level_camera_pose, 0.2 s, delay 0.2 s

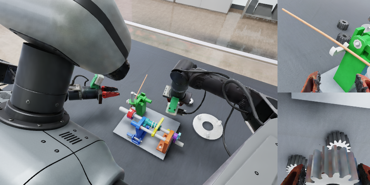R 162 572 444, 8 97 21, -92 -1 40, 42. L -106 562 490, 94 24 26, 31 -24 -92, 28. Camera 696, 0 76 66, 100 0 0
R540643361508597521408499540042 L474640373594524526531476408028

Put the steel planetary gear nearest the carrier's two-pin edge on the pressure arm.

R518620361499597526400499501000
